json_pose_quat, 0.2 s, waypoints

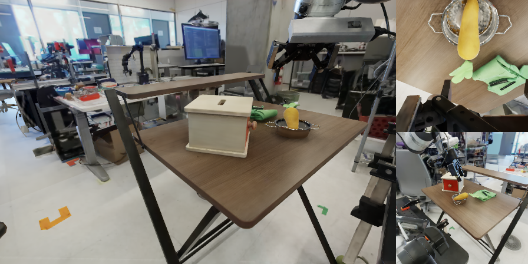R 578 9 150, 28 -34 -90, 79 61 1, 88. Camera 352 560 229, 69 -61 -38, -67 -74 -3
{"arm": {"position": [0.578, 0.009, 0.150], "rotation": [0.204, 0.430, 0.875, -0.094], "gripper": 0.088}}

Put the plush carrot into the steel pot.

{"arm": {"position": [0.562, 0.010, 0.160], "rotation": [0.185, 0.442, 0.873, -0.095], "gripper": 0.089}}
